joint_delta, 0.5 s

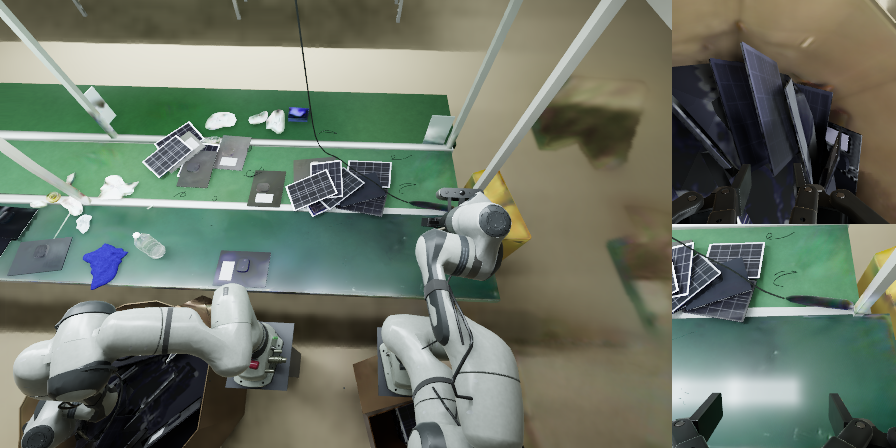R joints -5 -63 -8 -161 -3 126 -9, 347 -347 409, 47 -1 -88, -1 -100 0, 88. L joints 104 48 10 -104 -69 160 48, -270 905 -30, 8 40 -91, 82 50 29, 40. Camera -132 -33 1265, 47 3 -88, 5 -100 -1

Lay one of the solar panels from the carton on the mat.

L617625417650356486600501
